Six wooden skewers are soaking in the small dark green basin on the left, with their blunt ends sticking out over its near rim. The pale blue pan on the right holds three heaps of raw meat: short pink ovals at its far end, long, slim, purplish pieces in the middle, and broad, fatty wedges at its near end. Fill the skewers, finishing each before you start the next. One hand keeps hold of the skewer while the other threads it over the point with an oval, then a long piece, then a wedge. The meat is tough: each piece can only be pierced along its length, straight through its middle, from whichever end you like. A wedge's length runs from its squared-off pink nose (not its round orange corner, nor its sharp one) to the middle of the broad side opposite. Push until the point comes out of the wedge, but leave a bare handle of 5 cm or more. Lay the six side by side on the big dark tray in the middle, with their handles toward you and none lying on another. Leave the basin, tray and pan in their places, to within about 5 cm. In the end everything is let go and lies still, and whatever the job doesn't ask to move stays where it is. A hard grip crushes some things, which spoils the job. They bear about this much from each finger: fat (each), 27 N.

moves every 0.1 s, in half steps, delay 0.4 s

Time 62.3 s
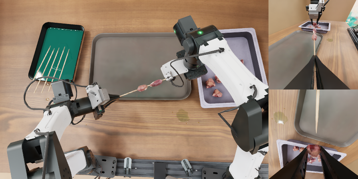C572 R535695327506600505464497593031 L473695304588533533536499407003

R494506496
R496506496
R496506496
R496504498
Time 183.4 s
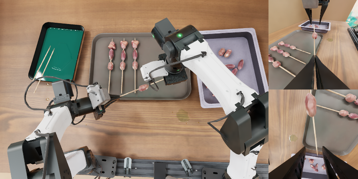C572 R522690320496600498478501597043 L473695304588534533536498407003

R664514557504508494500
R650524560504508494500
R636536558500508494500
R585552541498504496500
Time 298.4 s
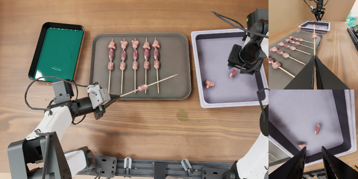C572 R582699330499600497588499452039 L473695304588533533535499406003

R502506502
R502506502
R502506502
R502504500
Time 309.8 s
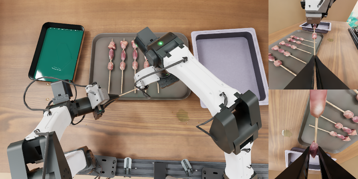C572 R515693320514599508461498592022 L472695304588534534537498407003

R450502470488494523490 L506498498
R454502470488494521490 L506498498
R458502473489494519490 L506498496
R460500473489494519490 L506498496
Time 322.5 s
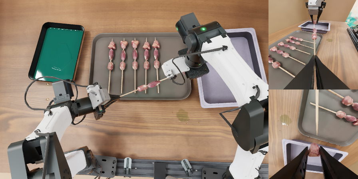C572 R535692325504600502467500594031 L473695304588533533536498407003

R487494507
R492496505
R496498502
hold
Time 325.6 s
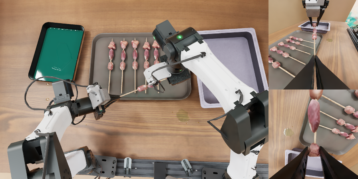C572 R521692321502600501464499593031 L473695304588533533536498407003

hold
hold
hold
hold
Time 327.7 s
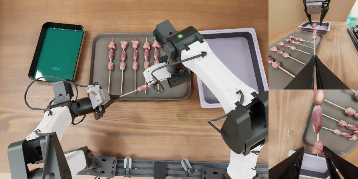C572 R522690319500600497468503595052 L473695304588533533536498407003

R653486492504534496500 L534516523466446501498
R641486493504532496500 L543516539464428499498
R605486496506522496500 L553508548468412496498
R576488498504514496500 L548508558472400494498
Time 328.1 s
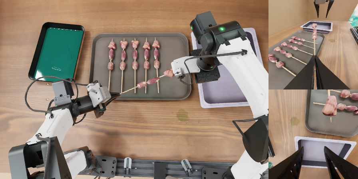C572 R546684319499600498488502599052 L474694306586534538540502408003

R542490499504506498500 L544510557476394494498
R526490500 L534508561482390495498
R518490499 L536504561488390495498
R514490499 L541480567501392492498
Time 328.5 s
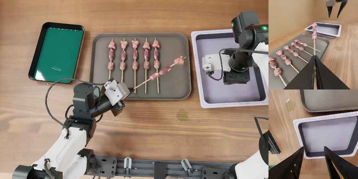C572 R567683317501600498508502600052 L488690309577535553556502417003

R514490499 L543478565503392488498
R514490499 L544484557503396486498
R512492501 L548496550505402490498
R506496500 L555498544507410490498
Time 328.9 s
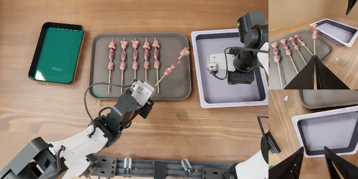C572 R569683317501600499509501600052 L505694311555545570580496440003

L535512535510432495498
L516522525512452495498
L493536516512470499498
L487544511510480501498
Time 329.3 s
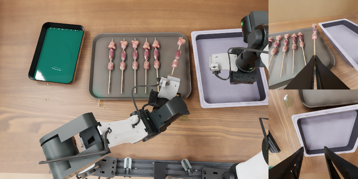C572 R570682317501600500509500600052 L520698316521552583597499476003

L485536509510486501498
L483530507510488503498
L482522505510488505498
L478520504510490507498
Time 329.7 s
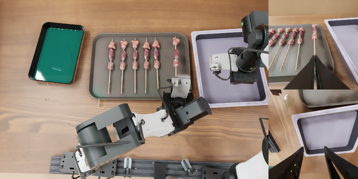C572 R570682317501600500509500600052 L526705319505553585600499494003

L478514504510490507498
L476510504510490507498
L474508502509490509498
L474508502509490509498
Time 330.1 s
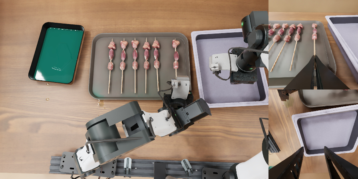C572 R570682317501600500509500600052 L527710319505553585600497496003

L474506502509490509498
L474506502509490509498
L476504500507492509498
L480504500506494506498
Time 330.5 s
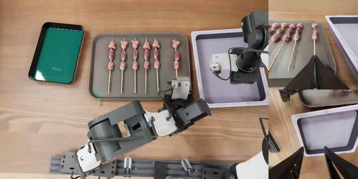C572 R570682317501600500509500600052 L528710320506552585600496496003

L488500501504496502498
L494498502
hold
hold
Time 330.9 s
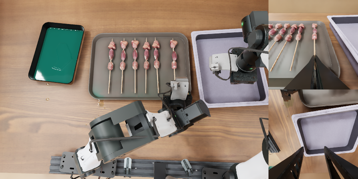C572 R570682317501600500509500600052 L526711320502550586600499498003

L502498500500500500518
L502500500500500500518
L502500500500500500513
hold
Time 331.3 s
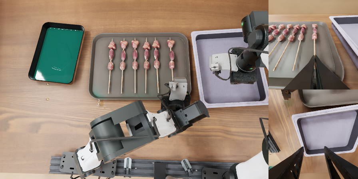C572 R570682317501600500509500600052 L524711320500549587600500500003

L504500500
hold
L504500500
L504498500
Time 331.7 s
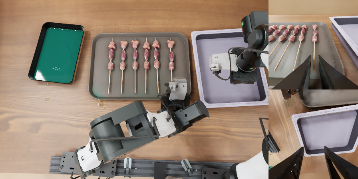C572 R570682317501600500509500600052 L524711320500548588600500501019

L506482500498502498500
L506468500
L504426500500502494500
L504382502503502488500
L486348497507500483500
L465340491507500483500
L449356486505500486500
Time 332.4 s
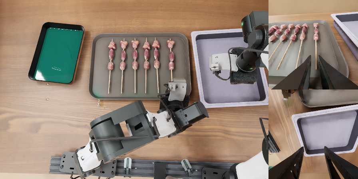C572 R570682317501600500509500600052 L522712319497550586600505500019

L439378483503500492500
L447420484
L459448489
L472476496
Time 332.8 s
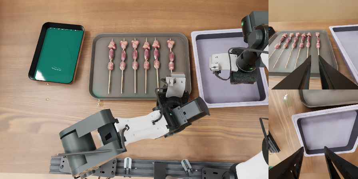C572 R570682317501600500509500600052 L518691317499549587600501500019

L480490498
L484498499
L486498499
L488496501
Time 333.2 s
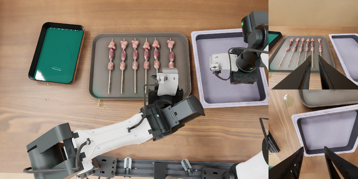C572 R570682317501600500509500600052 L512677315501548588600498500019

L488496501
L490496501
L494498500
hold
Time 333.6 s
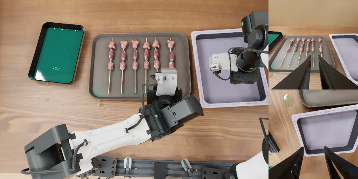C572 R570682317501600500509500600052 L511677314501548588600499500019

hold
hold
hold
hold
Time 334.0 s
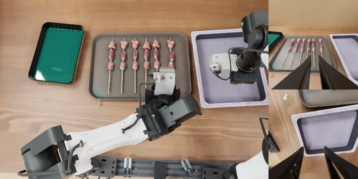C572 R570682317501600500509500600052 L510676315501549587600499500019

hold
hold
hold
hold
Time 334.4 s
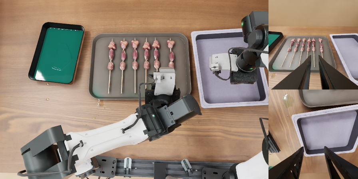C572 R570682317501600500509500600052 L510676315501549587600499499019

hold
hold
hold
hold
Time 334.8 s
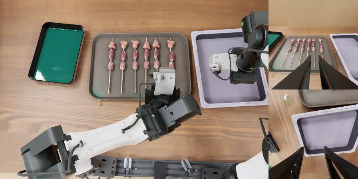C572 R570682317501600500509500600052 L510676315501549587600499499019

done
